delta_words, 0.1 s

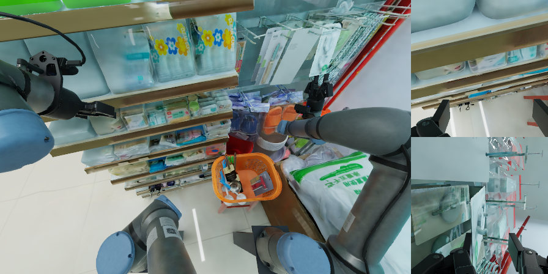R 552 397 612, -13 -88 46, 22 -48 -85, 42. L -347 332 306, -2 87 48, 100 1 2, 88. Camera 1617, -1 83 55, 100 2 0

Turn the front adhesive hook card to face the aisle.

R left 4 down 3 away 13 tipnear 8 tipright 1 open 8
